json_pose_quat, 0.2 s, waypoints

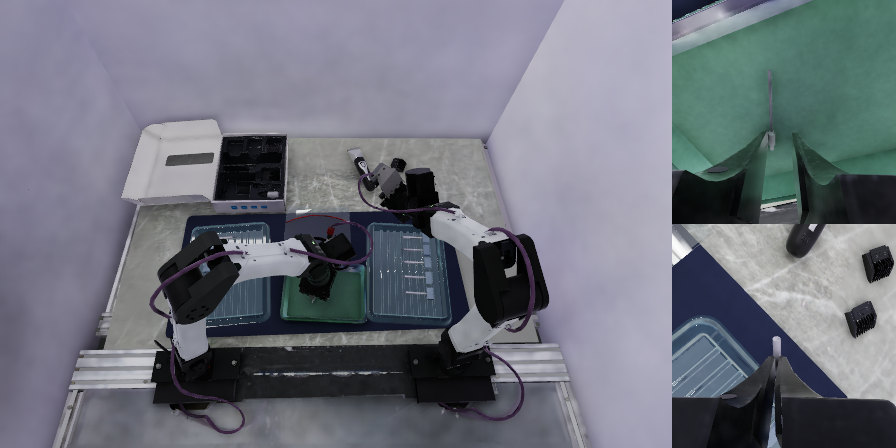R 405 -194 103, 68 33 -66, 67 -65 36, 4. L 175 23 23, 19 -8 -98, -39 -92 0, 20. Camera -177 2 965, 52 -3 -86, -2 -100 3
{"right": {"position": [0.405, -0.194, 0.103], "rotation": [0.010, 0.809, 0.419, 0.413], "gripper": 0.004}, "left": {"position": [0.175, 0.023, 0.023], "rotation": [0.022, 0.974, -0.199, 0.103], "gripper": 0.020}}

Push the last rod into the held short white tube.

{"right": {"position": [0.405, -0.193, 0.103], "rotation": [0.016, 0.808, 0.417, 0.416], "gripper": 0.000}, "left": {"position": [0.172, 0.028, 0.020], "rotation": [0.020, 0.975, -0.199, 0.096], "gripper": 0.017}}
